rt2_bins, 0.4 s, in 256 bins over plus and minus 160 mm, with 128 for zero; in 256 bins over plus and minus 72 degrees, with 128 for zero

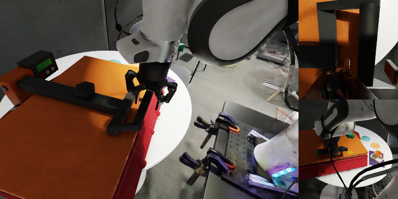R 461 152 204, 5 0 -100, -97 -23 -5, 57. Camera 327 446 526, 29 -67 -69, -87 -48 10

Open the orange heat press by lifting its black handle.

0 128 128 127 128 128 128 203
